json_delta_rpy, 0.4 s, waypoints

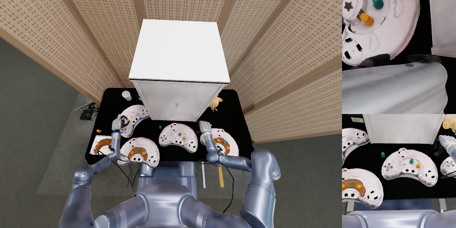R 421 -250 90, 0 37 -93, 99 -13 -6, 33, tips 5 100 112, -7 129 139, -14 88 86, -30 82 72, -47 87 67. L 501 336 48, 45 -60 -66, 84 54 8, 16, tips -14 108 109, -3 124 138, 8 84 88, 24 83 75, 41 91 65. Camera 222 -24 901, 37 -1 -93, 0 -100 2

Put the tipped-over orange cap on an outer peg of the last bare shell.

{"right": {"position": {"x": 45.8, "y": -133.1, "z": -37.3}, "rotation": {"roll": -0.7, "pitch": 4.0, "yaw": -28.2}, "grip": 0.40, "thumb": {"thumb_x": 0.1, "thumb_y": 0.3, "thumb_z": -0.7}}, "left": {"rotation": {"roll": -0.1, "pitch": 0.0, "yaw": 0.0}, "grip": 0.00, "thumb": {"thumb_x": 0.0, "thumb_y": -0.1, "thumb_z": 0.2}, "index": {"index_x": 0.0, "index_y": -0.1, "index_z": 0.0}}}
